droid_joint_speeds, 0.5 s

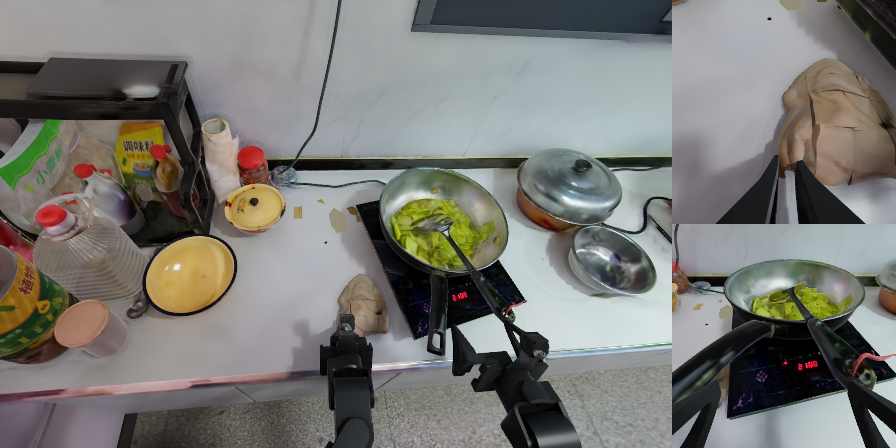R joints 1 6 -1 -113 -6 -1 42, 448 -227 189, 94 1 -34, 1 -100 0, 99. L joints 18 3 -42 72 14 38 -33, 502 4 30, 80 -5 -60, -3 -100 3, 12. Camera 312 88 736, 56 -11 -82, -8 -99 8

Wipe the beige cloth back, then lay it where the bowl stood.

[0.00, 0.00, 0.00, 0.00, 0.00, 0.00, 0.00, 0.01, 0.31, 0.04, 0.08, -0.46, 0.19, -0.19, 0.17, 1.00]
